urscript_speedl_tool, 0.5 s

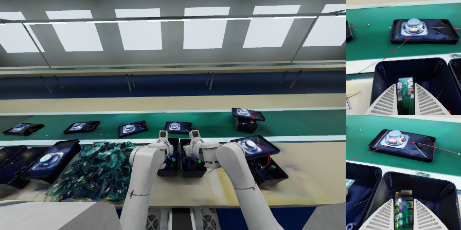R 91 577 465, -12 73 67, 98 0 18, 32. L -51 579 475, 4 71 70, 100 0 -6, 30. Base. Camera 654, -1 56 83, 100 2 0

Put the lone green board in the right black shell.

speedl(in_tool([-0.021, 0.000, 0.039, 0.00, -0.05, 0.01]), a=5) # right
rq_move(158) # right
speedl(in_tool([-0.015, 0.008, 0.030, -0.03, -0.03, -0.01]), a=5) # left
rq_move(163) # left
set_base([0.000, 0.000, 0.000])
